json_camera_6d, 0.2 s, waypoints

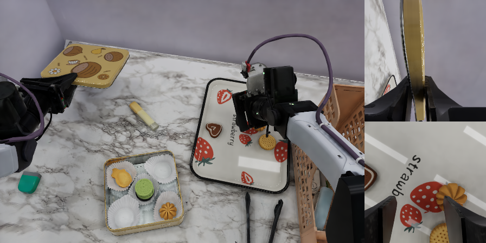R 184 -12 826, -24 -14 96, 93 -30 19, 57. L -278 -105 734, 17 -71 68, 2 -69 -72, 12. Camera 752, 0 -54 -84
{"right": {"position": [0.184, -0.012, 0.826], "rotation": [-0.268, -0.943, -0.198, 0.934, -0.304, 0.186], "gripper": 0.057}, "left": {"position": [-0.278, -0.105, 0.734], "rotation": [-0.984, -0.141, 0.104, 0.023, -0.692, -0.721], "gripper": 0.012}}

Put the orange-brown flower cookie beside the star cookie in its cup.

{"right": {"position": [0.205, -0.016, 0.830], "rotation": [-0.159, -0.970, -0.185, 0.976, -0.183, 0.117], "gripper": 0.057}, "left": {"position": [-0.278, -0.105, 0.734], "rotation": [-0.985, -0.141, 0.103, 0.024, -0.692, -0.721], "gripper": 0.000}}
